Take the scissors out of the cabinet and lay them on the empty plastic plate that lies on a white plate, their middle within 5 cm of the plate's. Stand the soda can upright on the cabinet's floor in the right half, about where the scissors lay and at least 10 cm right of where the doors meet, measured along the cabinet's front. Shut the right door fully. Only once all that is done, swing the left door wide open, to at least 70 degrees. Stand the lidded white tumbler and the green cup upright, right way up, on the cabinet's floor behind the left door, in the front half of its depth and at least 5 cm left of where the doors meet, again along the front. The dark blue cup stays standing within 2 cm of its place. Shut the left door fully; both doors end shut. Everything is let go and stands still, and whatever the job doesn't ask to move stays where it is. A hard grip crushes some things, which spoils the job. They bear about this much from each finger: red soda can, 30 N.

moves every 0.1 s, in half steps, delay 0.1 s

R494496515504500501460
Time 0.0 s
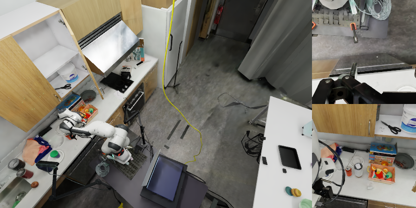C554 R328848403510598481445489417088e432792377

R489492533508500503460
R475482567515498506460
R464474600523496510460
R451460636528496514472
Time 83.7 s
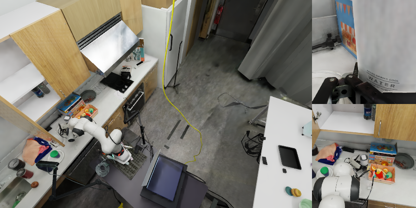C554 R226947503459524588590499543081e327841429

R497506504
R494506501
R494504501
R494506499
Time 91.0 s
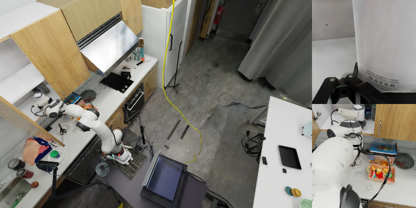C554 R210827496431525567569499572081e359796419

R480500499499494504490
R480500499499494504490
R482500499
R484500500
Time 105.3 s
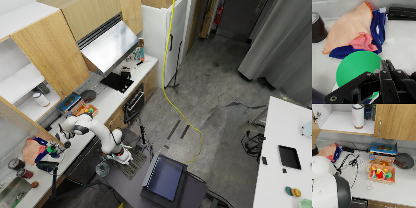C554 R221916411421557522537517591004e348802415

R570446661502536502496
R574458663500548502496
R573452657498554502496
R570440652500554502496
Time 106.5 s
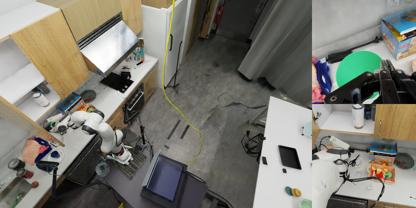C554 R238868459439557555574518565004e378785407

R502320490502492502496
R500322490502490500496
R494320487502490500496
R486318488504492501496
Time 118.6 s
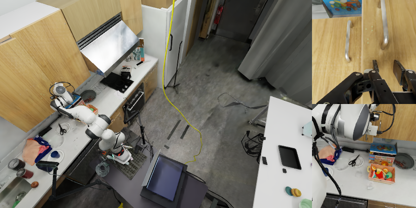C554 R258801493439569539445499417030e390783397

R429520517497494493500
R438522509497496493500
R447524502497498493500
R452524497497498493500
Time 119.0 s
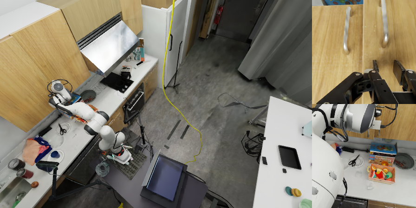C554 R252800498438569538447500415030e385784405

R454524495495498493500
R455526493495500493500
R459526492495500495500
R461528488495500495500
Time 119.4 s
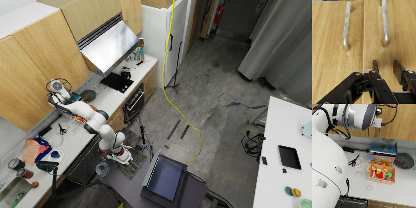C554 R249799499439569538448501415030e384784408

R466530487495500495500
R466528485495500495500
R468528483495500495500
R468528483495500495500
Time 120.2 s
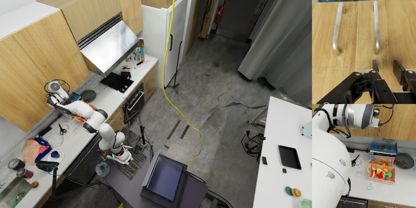C554 R245803498440571537448500415030e381785410

R496500499
R496500499
R496500499
R496500499
R496500499
R496500499
R496500499
R496500499
R496500499
R516494490500500502540
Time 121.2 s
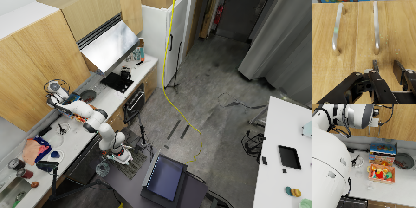C554 R245803498440571537448500415030e381785411

R536488479500500502540
R569480460500500502540
R604476441500500500540
R630474433502500498531
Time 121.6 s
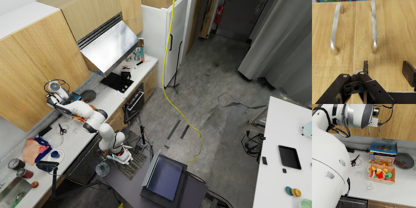C554 R246802497439571536448499415063e382785409

R645480427503502496518
R631492435501502496506
R610502446
R581512462
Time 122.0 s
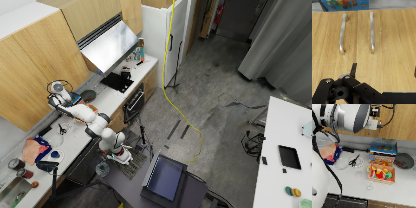C554 R258796490439570537447499415087e390783398

R559518475
R545518483
R539516484
R537512483
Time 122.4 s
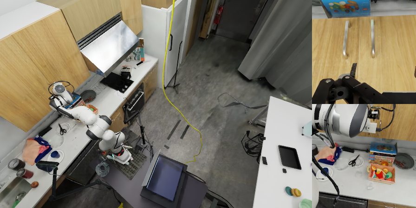C554 R262797488440570537447499415088e393782393

R535508483
R531506485
R522504487
R513502492
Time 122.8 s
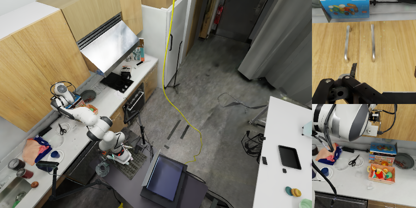C554 R266798486439571536448499415088e395782391

hold
R497500506
R495500509
R493498509
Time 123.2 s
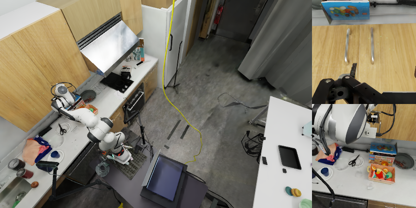C554 R268798485440571537448500415088e397783389

R493498507
R491498505
R489498504
R490498502
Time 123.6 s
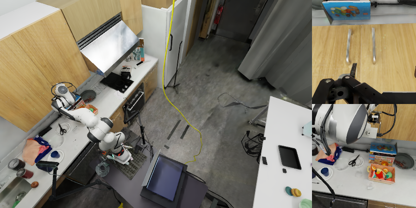C554 R268798485440571537447500415088e397783389

R490498502
R490498502
R491496505
R493496505
R497496504
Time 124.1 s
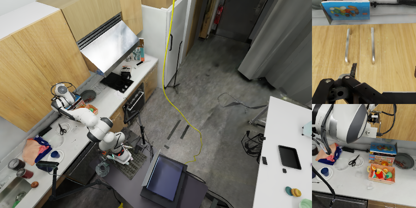C554 R267798485440571537448500415088e396783389

hold
hold
hold
hold
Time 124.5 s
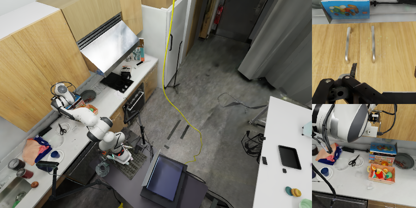C554 R267798486440571536448499415088e396783390

hold
hold
hold
hold
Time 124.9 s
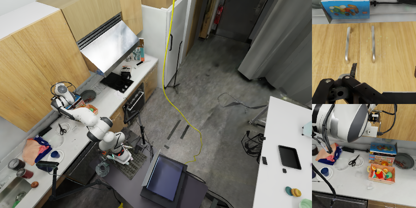C554 R267798486440571536448499415088e396783390

hold
hold
hold
hold
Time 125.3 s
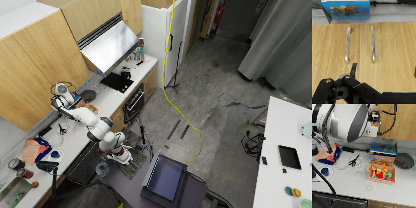C554 R267798486440571536448499415088e396783390

hold
hold
hold
hold
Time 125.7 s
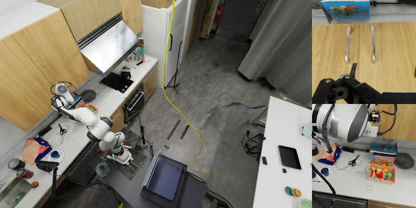C554 R267798486440571536448499415088e396783390

done
